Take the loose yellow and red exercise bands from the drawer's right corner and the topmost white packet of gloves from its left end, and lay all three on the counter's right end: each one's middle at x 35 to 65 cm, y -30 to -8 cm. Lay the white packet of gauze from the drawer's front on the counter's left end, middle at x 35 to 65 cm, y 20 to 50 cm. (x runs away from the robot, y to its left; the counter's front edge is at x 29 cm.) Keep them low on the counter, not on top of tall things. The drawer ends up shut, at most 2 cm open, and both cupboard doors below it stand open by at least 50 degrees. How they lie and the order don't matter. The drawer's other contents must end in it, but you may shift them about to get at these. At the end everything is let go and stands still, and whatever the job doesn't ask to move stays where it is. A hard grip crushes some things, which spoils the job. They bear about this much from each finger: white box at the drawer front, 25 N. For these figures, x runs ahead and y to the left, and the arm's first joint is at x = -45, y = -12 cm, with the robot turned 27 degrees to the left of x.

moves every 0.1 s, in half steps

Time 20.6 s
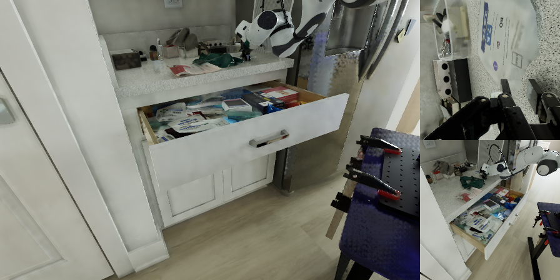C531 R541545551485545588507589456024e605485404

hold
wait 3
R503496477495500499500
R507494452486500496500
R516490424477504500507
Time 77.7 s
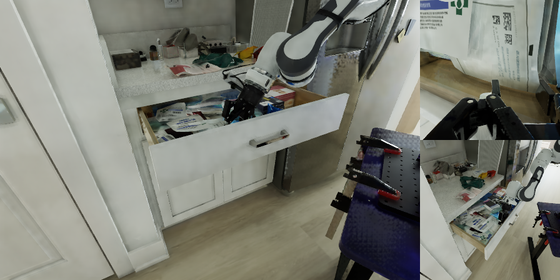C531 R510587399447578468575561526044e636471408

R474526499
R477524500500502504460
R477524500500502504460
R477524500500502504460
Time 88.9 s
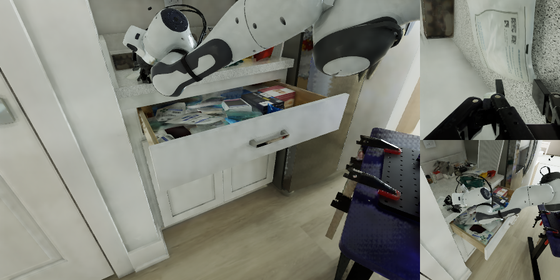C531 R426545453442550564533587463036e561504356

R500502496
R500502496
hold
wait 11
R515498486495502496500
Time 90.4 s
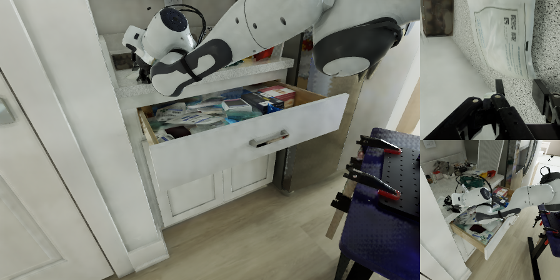C531 R425545453442550564534587463036e561503356

R528496472491500493500
R548490451487500489500
R564486435483500487500
R577486425481504488500
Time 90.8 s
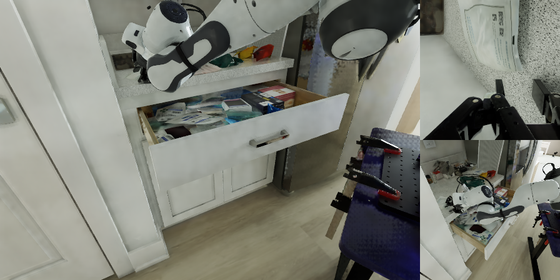C531 R429545447444556561538583458036e560494348

R586484422480508489500
R594490424478514494500
R600496430478518499500
R603502435478522501500
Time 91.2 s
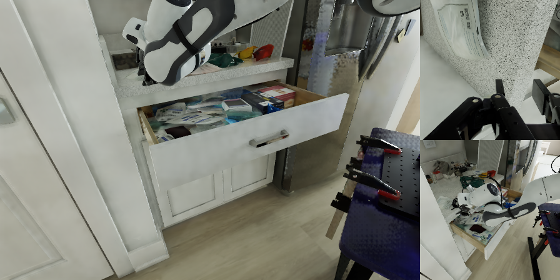C531 R437546434450564558538577448036e560480335

R604500439479526503500
R602496445479530508500
R600492446479530508500e536420428
R599490447477530509500e540424435
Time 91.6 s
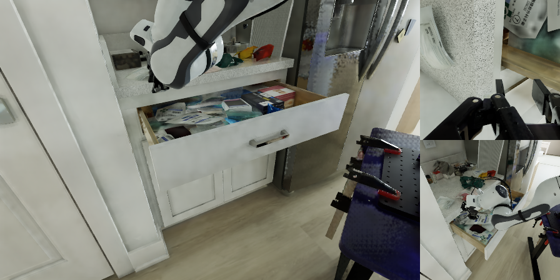C531 R449550424456570557530571436036e563472323

R597490448477530509500
R595488449477530509500
R592488448477532509500
R590488445476532510500
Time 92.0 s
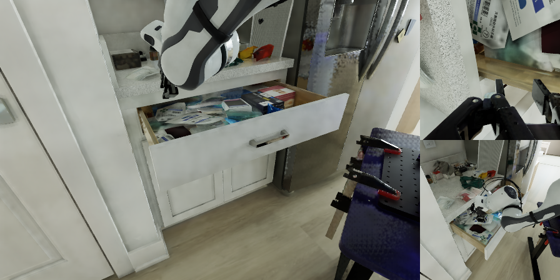C531 R460553414462574555519564426036e568465313

R588488444476530510500e551438452
R586488445477530511464
R584488446477530511464
R583488447477530511466
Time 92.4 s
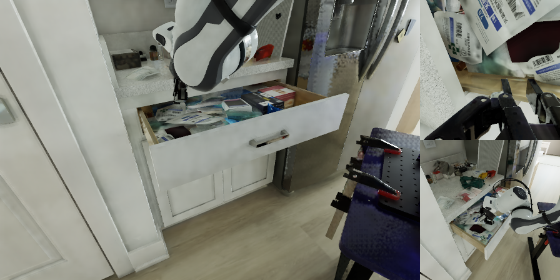C531 R471555404467579552507557418018e574460305

R582488445477530511477
R579486445477530511487
R576486444475530512500e559438477
R574486445475530512500e560438483
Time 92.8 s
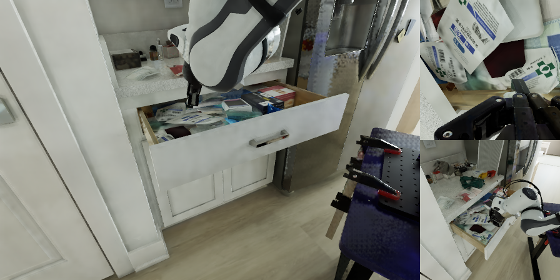C531 R482558394472583548494548413000e580456298

R574488445475528512500
R574486445475528512500
R572486444475528512500
R569490443473530513500
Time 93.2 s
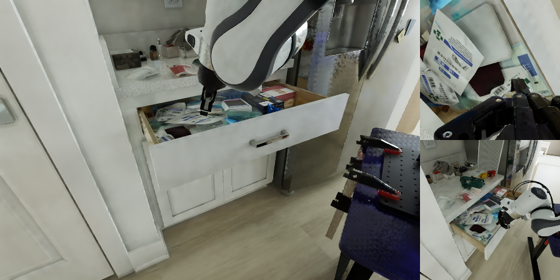C531 R493561384476587542481539410001e587450294

R567494444474530515500
R562508452476526514500
R557522459479524512500
R547538477484520512500
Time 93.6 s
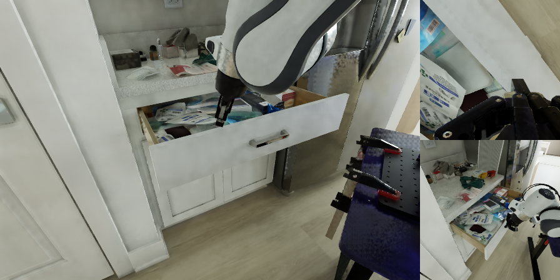C531 R504566375480591536470529409001e593447292

R533548490488516512500e491478545
R512528505494512513500e487480545
R500524516496508514500
R491516524497506515500
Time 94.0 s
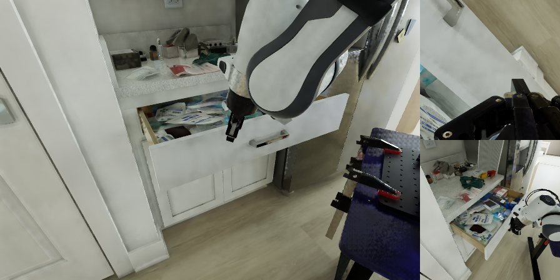C531 R510576372482592534466526410001e591447294

R487516526497504515500
R487508526498502513500
R484502528498502513500
R480494526500502512500
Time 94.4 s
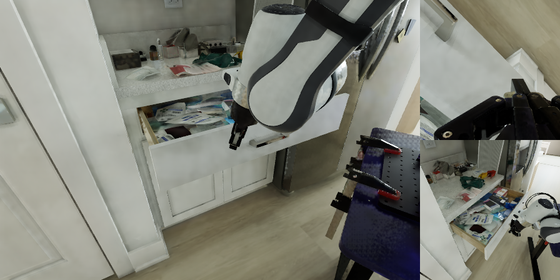C531 R512583372482593533465525410001e587448298

R477490525501502513500
R475488524501500513500
R476488526503500512500
R477488528502500511500
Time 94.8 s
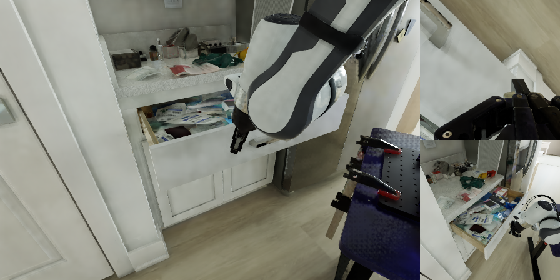C531 R512586372481593532465524409001e585448300

R475486529502502511500
R475480529502502511500
R473476530503502512500
R473474530503502512500
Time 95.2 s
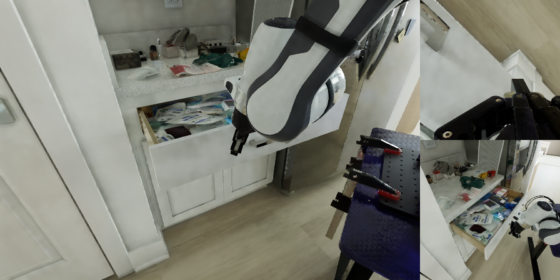C531 R512587372481593532465524409001e584449302

R475474529504502511500
R475472529503502510500
R476470530503502510500
R480476526502500508500
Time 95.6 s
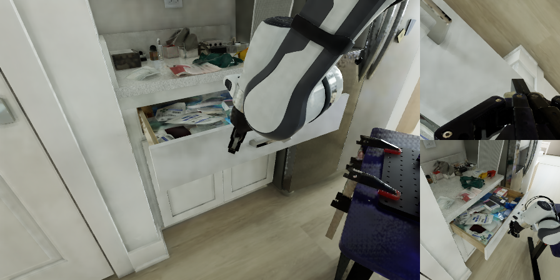C531 R510586374479592533464524410001e583449303

R488482519501500506500
R495490507
R499496498
R500502493
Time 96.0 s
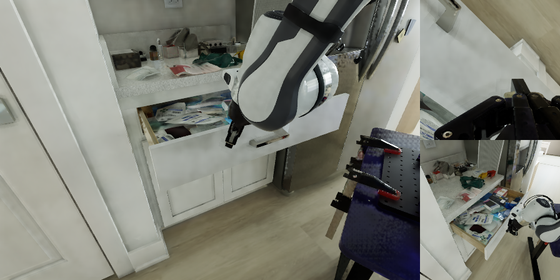C531 R509583376476591533463523410001e583448305

R503504494
R504504495
R504502500
R506502503
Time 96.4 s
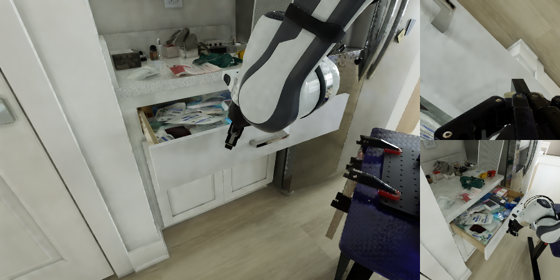C531 R509584375476591533464523410001e584447305

R505502504
R505502504
R504502502
R504500502
hold
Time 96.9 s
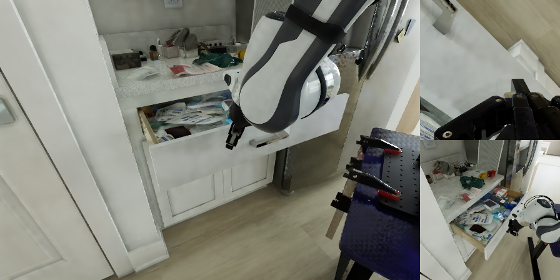C531 R509584376476591533464523410001e583447305

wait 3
R494500513
R487500526
R482500536
R474500543
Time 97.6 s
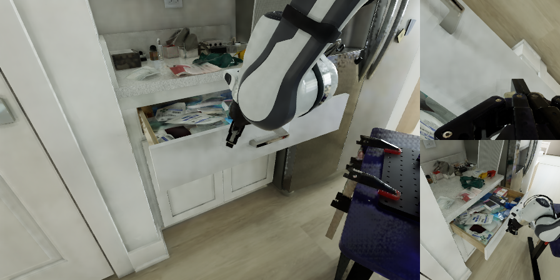C531 R509583379477591534463523410001e583447306

R469502546
R466506545
R463510552498502501500
R456508567499508503500
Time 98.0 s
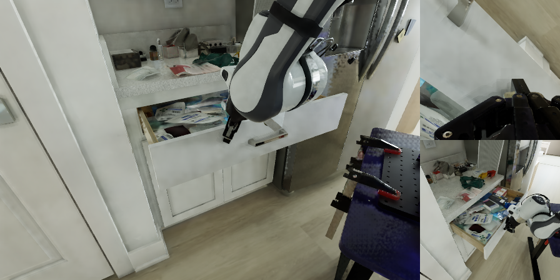C531 R507583383476591533461522410001e581448310

R449508588501516506500
R445510604502520508500
R442510615504526511500e444554542
R444512621504528514500e443558545
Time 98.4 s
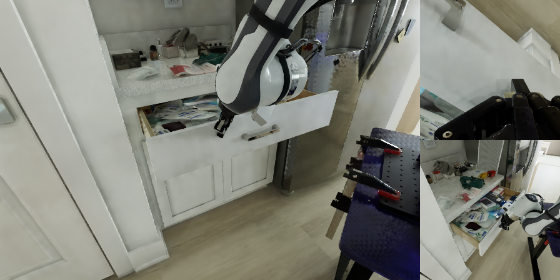C531 R502583393475591534453520414001e577451314

R445512623504530514500
R446512622505530513500
R446514617505530513500
R446518613503530512500e450572537
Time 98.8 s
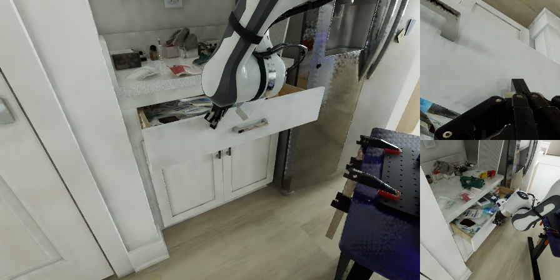C531 R497582408474588539440517421001e572456320

R448518609503530512500e451574536
R448520609503528512500
R451520610502528511500
R449520611502528511500
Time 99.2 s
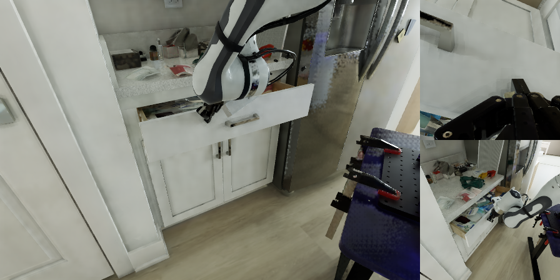C531 R492582421473586542429512431001e567463325

R449520611502528511500
R450520613503526510500
R450520613503526510500
R450522613503526510500
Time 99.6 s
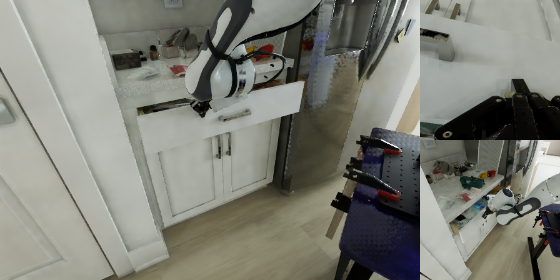C531 R486582434473585546419506441001e563471329

R450522613502526508500
R451522610502526508500
R461522583503518505500
R463524575504516502500
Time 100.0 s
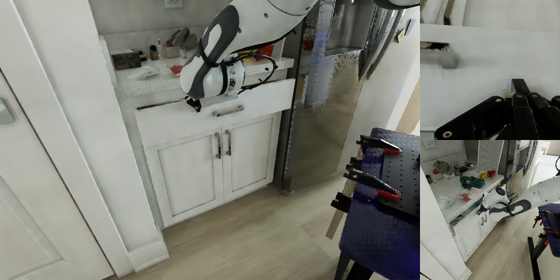C531 R482582447473583550412501452001e560480334

R467526563501514502500
R468526549500510500500e491560536
R470524543499506498500
R472524540
